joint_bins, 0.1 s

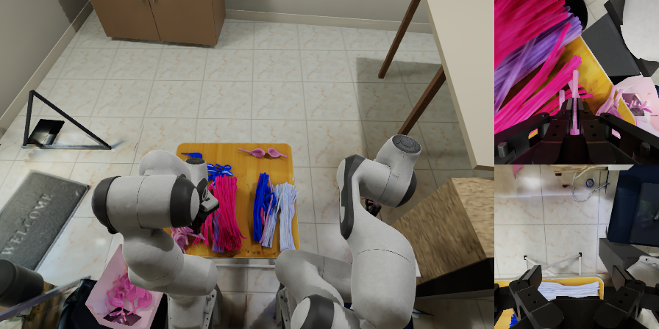R joints -14 -47 -19 -155 -14 108 23, 249 -389 307, -1 2 -100, -100 2 1, 85. L joints -7 -1 4 -163 4 135 76, 235 210 53, -45 7 -89, -70 59 40, 5. Camera -198 -19 1247, 53 2 -85, 2 -100 -1

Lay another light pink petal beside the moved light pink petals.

128 128 128 128 128 128 128 255 128 121 128 130 128 119 128 0
